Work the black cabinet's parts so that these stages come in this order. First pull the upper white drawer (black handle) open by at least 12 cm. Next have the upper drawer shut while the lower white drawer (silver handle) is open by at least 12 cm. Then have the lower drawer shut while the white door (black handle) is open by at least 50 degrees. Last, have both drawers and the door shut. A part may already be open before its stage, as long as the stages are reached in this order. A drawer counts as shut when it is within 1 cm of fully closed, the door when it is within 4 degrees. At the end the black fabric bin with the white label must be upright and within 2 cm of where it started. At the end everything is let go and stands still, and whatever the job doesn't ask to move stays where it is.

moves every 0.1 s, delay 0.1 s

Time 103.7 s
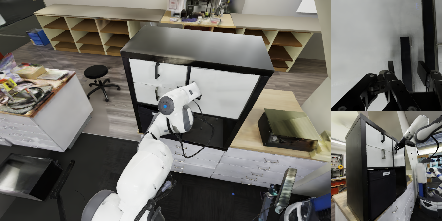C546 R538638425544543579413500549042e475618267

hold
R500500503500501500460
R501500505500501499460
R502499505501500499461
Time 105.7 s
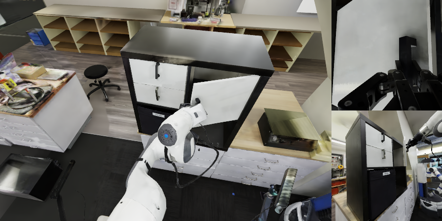C546 R541638391545542579413501549021e468619238

R513499469
R515499470
R516499470
R517499471
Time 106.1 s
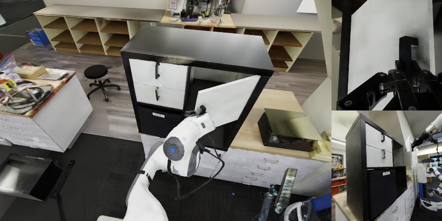C546 R546638379545543579413500549020e468622228

R518499472
R511499484
R510499487
R510499488
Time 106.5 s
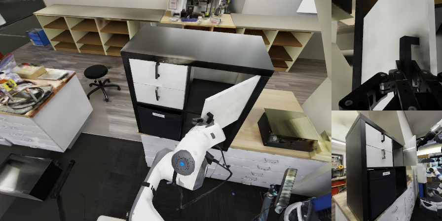C546 R551638370545543579413500549019e469626220

R513499484
R510499488
R506499494
R505499494
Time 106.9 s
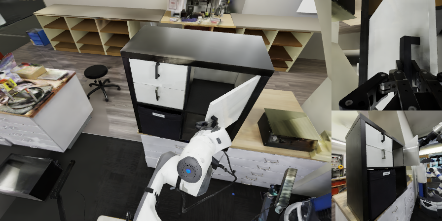C546 R555638365545543579413500549018e471627217

R506499492
R506499493
R504499495
R504499494
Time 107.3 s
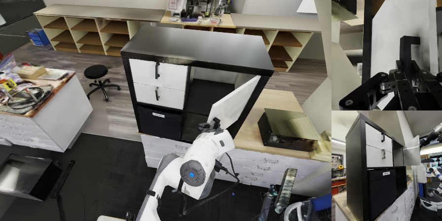C546 R557638363545543578413500550018e471628216

R505499493
R503499496
hold
hold
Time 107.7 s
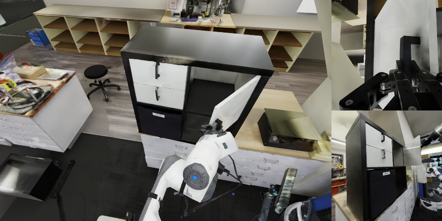C546 R559638361545543578413500550017e472629214

hold
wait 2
R497499499500499500515
R495499498500499500515
R485499503500499500515
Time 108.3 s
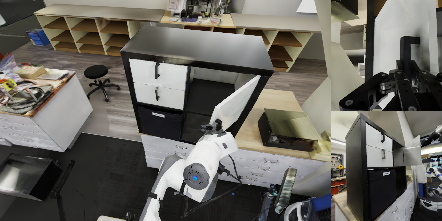C546 R559638361545543579413500549021e471629214

R479502508500500500508
R479503518
R483502524
R486501529
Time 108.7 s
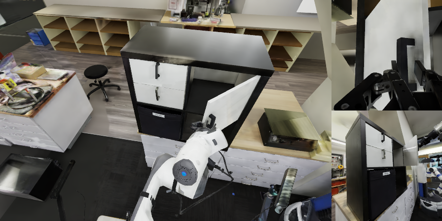C546 R550638365543542579412500548032e469628215

R486500529
R489500528
R490500529
R492501532
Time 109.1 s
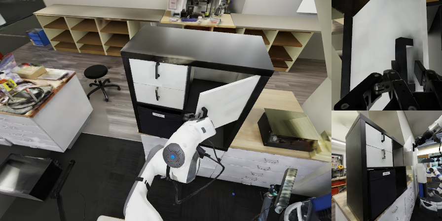C546 R543638377544543579412500548032e467624225

R493501532
R495501532
R495500532
R497500532
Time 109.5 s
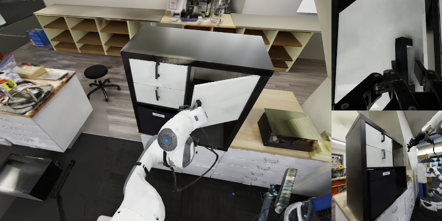C546 R539638390543543579412500548032e467620236

R498500533
R500501533
R501501534
R503501534
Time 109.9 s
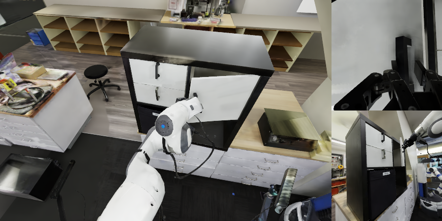C546 R536638404544543579412500548032e468618248

R504500533
R505500520
R505501516
R505501516
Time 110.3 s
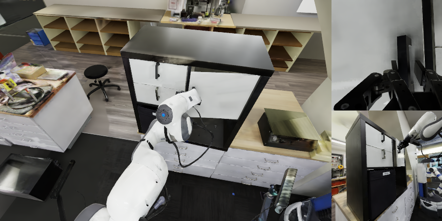C546 R536638415544542579412500548032e471617259

R505502521
R505502515
R505501509
R504501508
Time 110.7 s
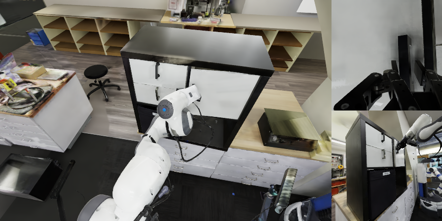C546 R537638421544542579412500548032e473617264

R505502510
R506503509
R505502507
R505501507
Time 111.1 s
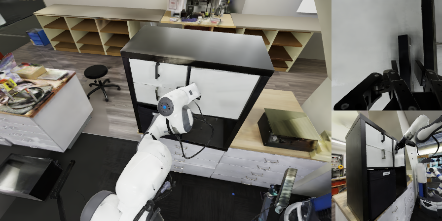C546 R537638425544542579413500548032e475618267

R504502506
R504502505
R504502504
R504502503
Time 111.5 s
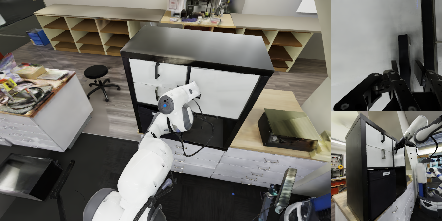C546 R538638427544542579413500548032e476618269

R504502501
R504502500
R503502500
R503502500
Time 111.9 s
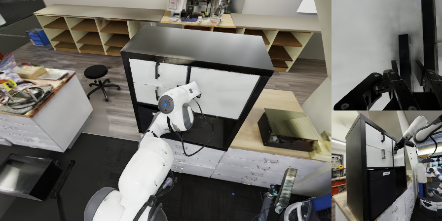C546 R538638427544542579413500549032e476618269

R502502500
hold
hold
hold
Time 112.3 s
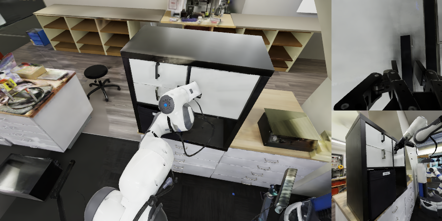C546 R539638427544543579413500549032e476618269

R496495493
R492489485
R485481473500500500540
R481478466499500501540
R480478465499500501540
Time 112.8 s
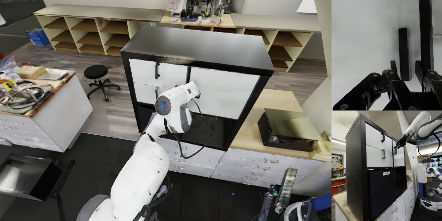C546 R535632420545542579413500549039e472617262

R482480467499500500540
R487486476499500500536
R491490483499500501527
R496496493499500501519
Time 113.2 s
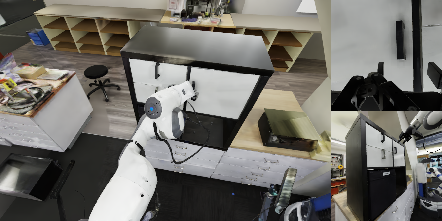C546 R528624409545542579413500549074e467617250

R498500497500500500510
hold
hold
hold
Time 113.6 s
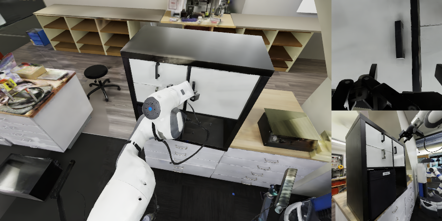C546 R527623408545542579413500549088e466618249

hold
hold
hold
hold
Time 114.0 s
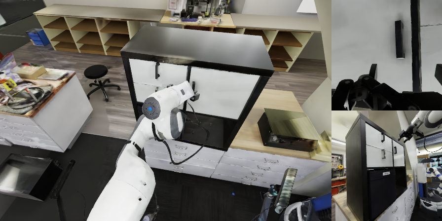C546 R527623408545542579413500549088e466618249

hold
hold
hold
hold
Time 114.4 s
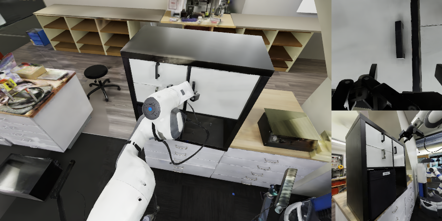C546 R527623407545542579413500549088e466618249

hold
hold
hold
hold
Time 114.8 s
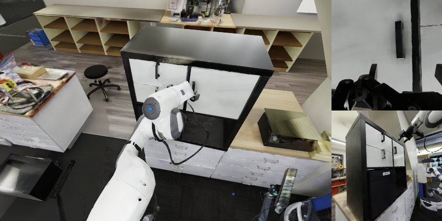C546 R528623407545542579413500549088e466618249

done
